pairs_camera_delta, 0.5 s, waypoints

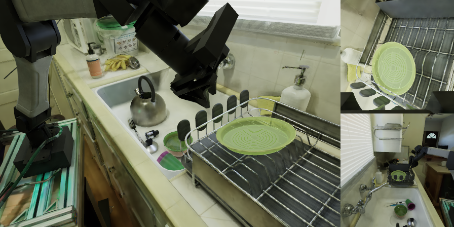R 80 -34 429, 75 56 36, -43 82 -38, 34. Camera 419, -5 -84 -54

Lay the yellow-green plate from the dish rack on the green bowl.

position x=+16 y=+55 z=+12 rotation rx=+5.7 ry=+0.3 rz=+6.5 grip=+1
